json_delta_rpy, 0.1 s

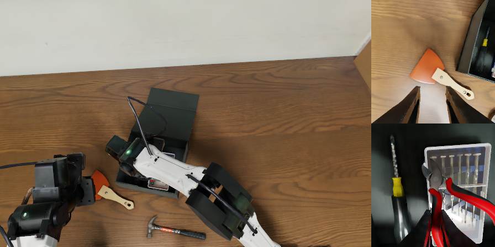R 302 80 41, 19 -7 -98, -28 -96 2, 12. L 237 257 155, 49 2 -87, 4 -100 0, 28. Camera 42 -17 870, 46 -3 -89, -7 -100 0

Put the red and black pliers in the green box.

{"right": {"grip": 0.00}, "left": {"grip": 0.30}}
